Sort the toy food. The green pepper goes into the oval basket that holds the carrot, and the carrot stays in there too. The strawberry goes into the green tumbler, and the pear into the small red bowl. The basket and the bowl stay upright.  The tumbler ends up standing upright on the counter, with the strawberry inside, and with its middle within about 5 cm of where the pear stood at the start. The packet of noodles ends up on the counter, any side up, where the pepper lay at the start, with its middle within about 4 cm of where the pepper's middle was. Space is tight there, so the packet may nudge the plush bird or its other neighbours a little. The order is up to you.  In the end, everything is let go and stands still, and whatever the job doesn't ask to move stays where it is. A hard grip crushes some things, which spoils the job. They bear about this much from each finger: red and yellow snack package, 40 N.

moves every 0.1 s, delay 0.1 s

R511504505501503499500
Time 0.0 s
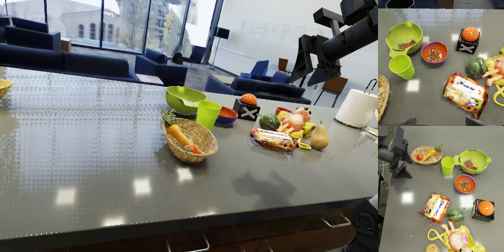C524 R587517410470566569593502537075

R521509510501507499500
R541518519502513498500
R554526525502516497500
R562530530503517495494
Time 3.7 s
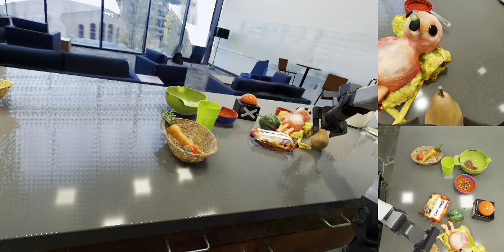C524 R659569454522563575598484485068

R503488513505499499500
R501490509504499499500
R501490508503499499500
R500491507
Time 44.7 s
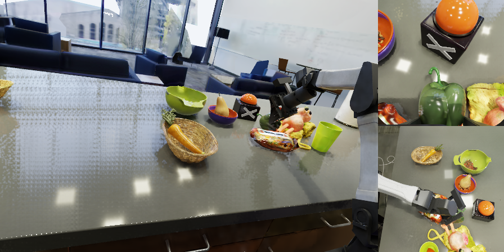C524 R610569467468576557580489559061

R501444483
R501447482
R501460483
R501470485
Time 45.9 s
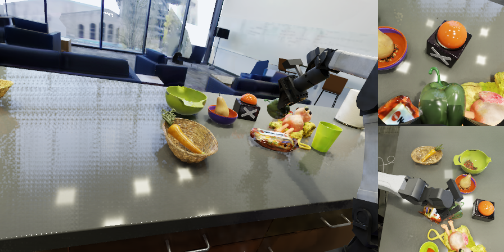C524 R610550462469575558580487559061

R500508500
R500507501
R500507501
R500506502
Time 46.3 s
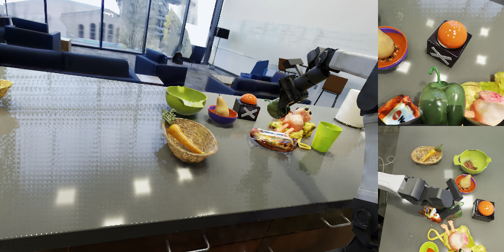C524 R610550462469575558580488559061

R500506502
R500506502
R500506502
R500504501
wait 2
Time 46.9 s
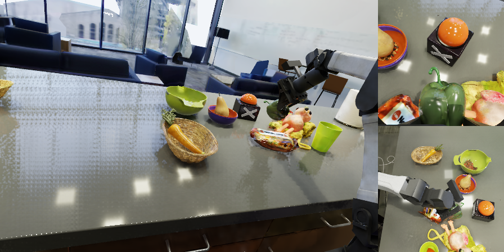C524 R610552462469576557580489559061

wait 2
R491497491
R482494481500498500490
R467489463500497500490
R453475451502496500490
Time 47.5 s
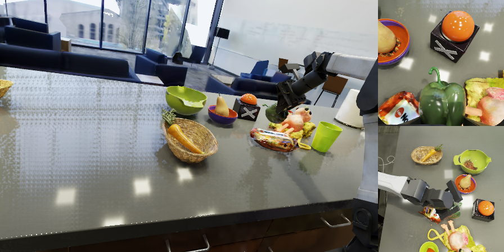C524 R608556459468579553579491561061

R445463444506495500490
R443459445508495500490
R444466446507495501490
R445476447505495500490
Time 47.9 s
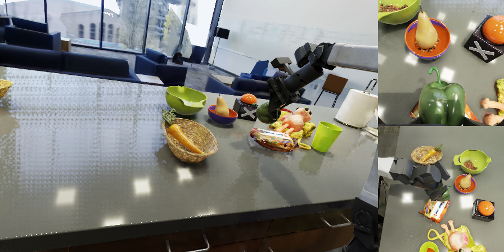C524 R589550440464579549573491568061

R444485447503494500490
R443488447503493500490
R442489448503492501490
R442489449504491502490
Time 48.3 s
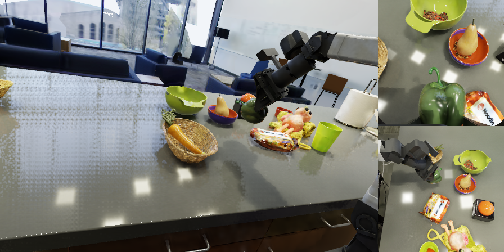C524 R567547421459580544563490577061

R441490451504491502490
R440492453504491503490
R439493454504491503490
R439494455504492504490
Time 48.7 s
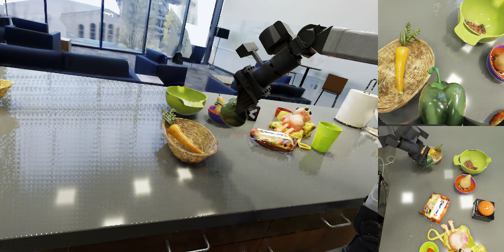C524 R546546403452579537550490586061

R439500458504493504490
R438506461503493504490
R448523473503496504490
R459536482503498505490
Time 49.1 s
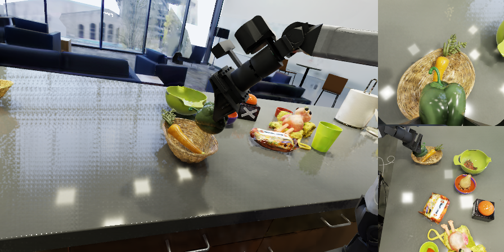C524 R526549386447579531537489592061

R477540495504502505490
R488541503503503504490
R491528508504503505490
R490515508504503506490
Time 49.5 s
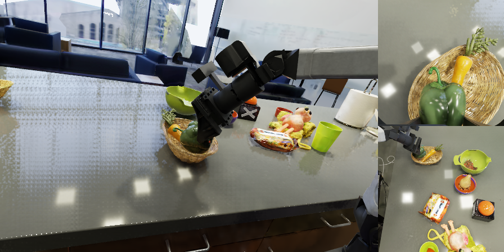C524 R521564381447580529535489593061

R490505508504502506490
R492503507503502505490
R495503505502502504490
R497504503502502502490
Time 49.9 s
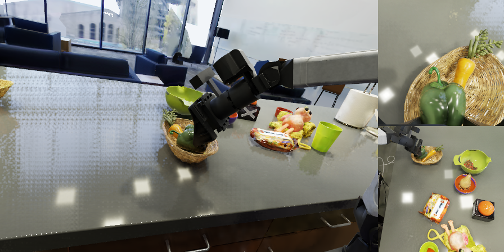C524 R519566382444577531536488593061

R498503502
R499502502
R499502503501502501515
R500503503501502501515
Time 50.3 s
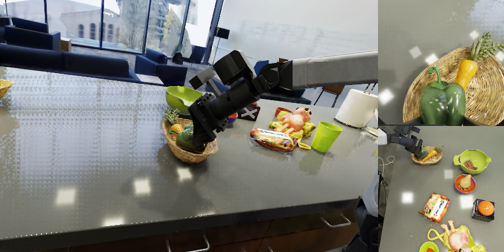C524 R518566382444577532536488592061

R500502502501501501512
R500502501
hold
hold
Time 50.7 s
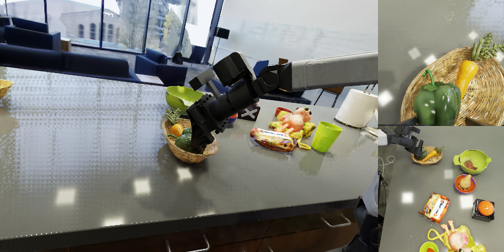C524 R518567383444576533537487592074

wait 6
R505487497
R509474494
R526458498499505500500
R541441503499511502500
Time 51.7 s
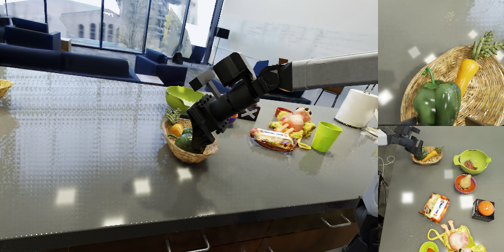C524 R520567382445577533537488592074

R559446516499521504500
R574464529499530505500
R584489533497536503500
R587511531495539500500
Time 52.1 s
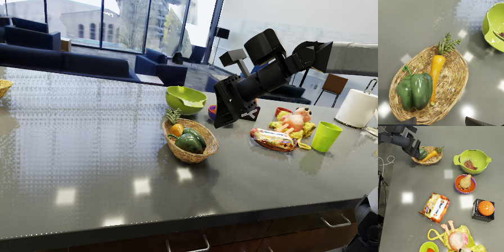C524 R536551390448573545557490582074

R584519527494540501500
R580517526496540503500
R578515526499541505500
R575513527502541507500
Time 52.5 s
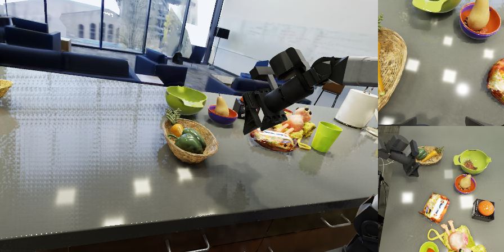C524 R565559400472577558586493551074

R569513526504539507500
R564513526505538507500
R549508523506531506500
R537503520507524506500
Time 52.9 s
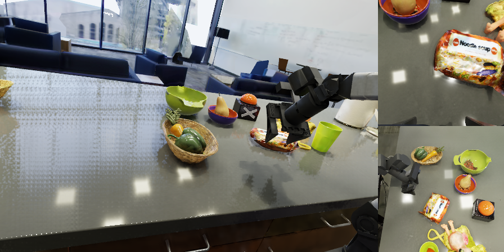C524 R590567407496577564599496511074

R523499516507516505500
R515498512506512504500
R507496508504507503500
R503495505503504502500
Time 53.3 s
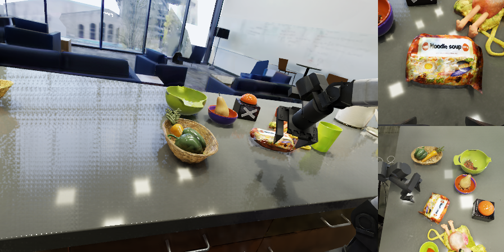C524 R599569410506574567600499492074

R501496503502502501500
R501496502
R501496502
R500497502
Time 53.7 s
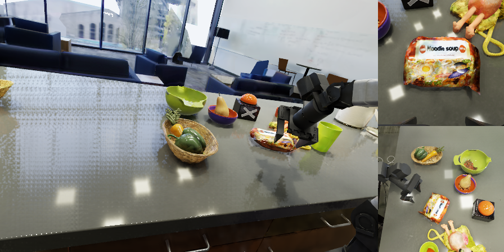C524 R600569411507573568599500490074

R500497502
R500497502
R500497501
R500497501
R500497501
R500498501
R500497501
R500497501
R500498501
R500498501
R499498501
R499498501
R498505506501496500492
R497512510501493500492
R496519514500490500483
R495529514498488500483
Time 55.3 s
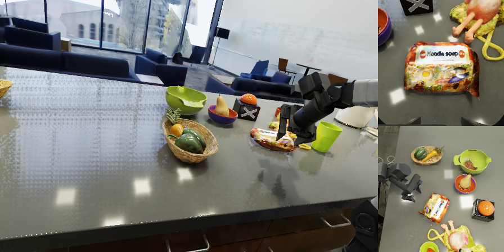C524 R600568414506571571600501491060

R494535512496487499483
R493534512496486499483
R492527513497486500483
R493523514498487500483
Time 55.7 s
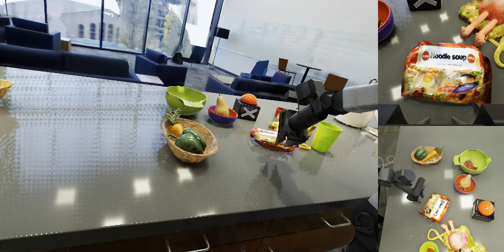C524 R600574419500571570600501499023

R492518518498489500490
R491514522498490500484
R489508527499490500496
R488503531500490500500
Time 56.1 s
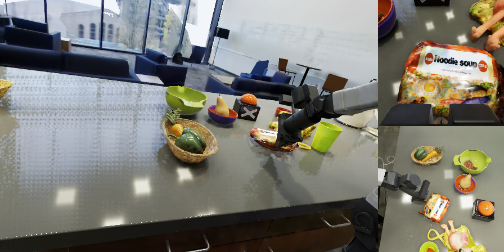C524 R599579425495573568600501506001

R486502531500490500500
R484505530499490500500
R483507527498490500500
R483509525498490500500
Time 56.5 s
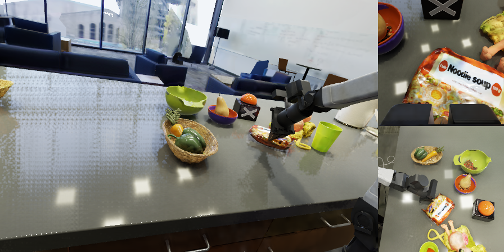C524 R595577436491571569599501513000

R482509523498490500500
R481511522497490500500
R480511522496491499500
R481513521496491499500
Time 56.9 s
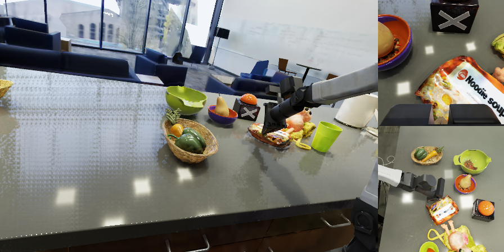C524 R591577446486570570598501519000

R482514519495492499500
R482517516494491499500
R483518512493492498500
R485518507493493498500
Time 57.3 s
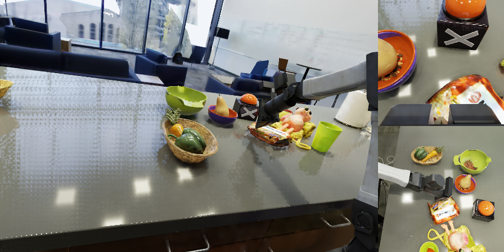C524 R588575456483568571597501523000

R489519498493494498500
R491520493493494499500
R493520490493495499500
R493519491493495499500
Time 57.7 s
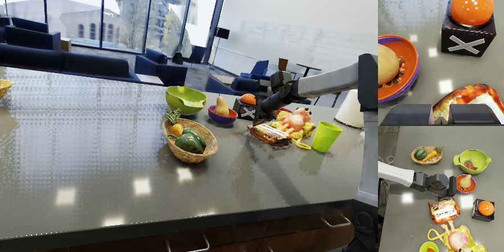C524 R586575459481568571597501525000

R494519491493496498500
R494519491493496498500
R495517492494497499500
R496515491494497499500
